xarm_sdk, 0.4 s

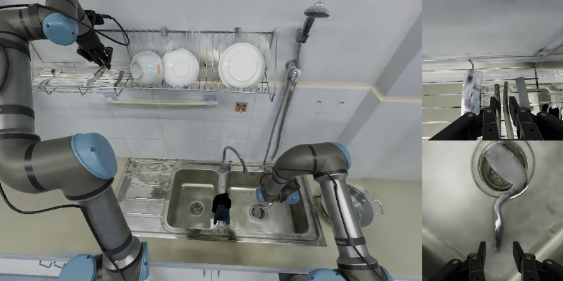R 575 -422 -146, 0 0 -100, 76 65 0, 44. L 679 435 718, 33 -1 -95, -1 -100 0, 23. Camera -104 -39 1162, 67 4 -75, 5 -100 0
right.set_servo_cartesian([574.6, -422.4, -146.0, -179.9, 0.2, 130.9])
right.set_gripper_position(423)
left.set_servo_cartesian([679.0, 435.5, 718.3, 179.7, -19.0, -0.6])
left.set_gripper_position(224)

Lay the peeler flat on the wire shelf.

right.set_servo_cartesian([571.2, -419.2, -178.3, -179.9, -0.5, 130.0])
right.set_gripper_position(274)
left.set_servo_cartesian([678.4, 436.3, 691.8, 180.3, -18.9, -0.8])
left.set_gripper_position(0)
